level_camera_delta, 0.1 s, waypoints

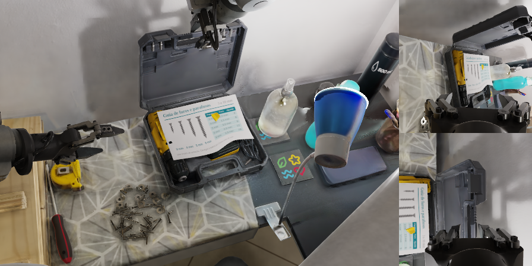R 64 648 706, -18 88 45, -32 -48 82, 36. L -97 739 486, 76 47 46, 53 -85 0, 89. Camera 901, 9 81 57, 99 -11 0

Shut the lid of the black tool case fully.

R520510440502498503492 L499500500500500500501
